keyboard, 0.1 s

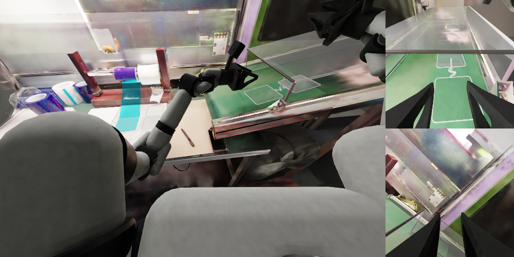R 357 26 489, -47 -14 87, 67 -70 24, 28. L 223 200 471, 98 3 20, 20 0 -98, 44. Base. Camera 547, -1 72 69, 100 1 0

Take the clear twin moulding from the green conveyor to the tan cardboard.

R> x1 L> d25 f10 w3 q1 l1
